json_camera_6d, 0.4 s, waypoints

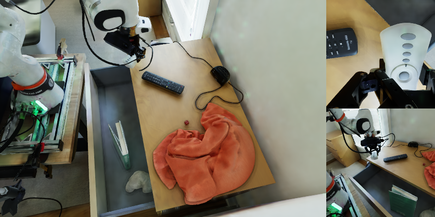R -140 -246 1009, -2 48 88, -81 -52 26, 51. Camera 843, 1 -48 -88
{"arm": {"position": [-0.140, -0.246, 1.009], "rotation": [-0.580, 0.711, -0.399, -0.815, -0.517, 0.263], "gripper": 0.051}}

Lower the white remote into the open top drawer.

{"arm": {"position": [-0.248, -0.216, 1.004], "rotation": [-0.226, 0.834, -0.504, -0.966, -0.258, 0.007], "gripper": 0.011}}
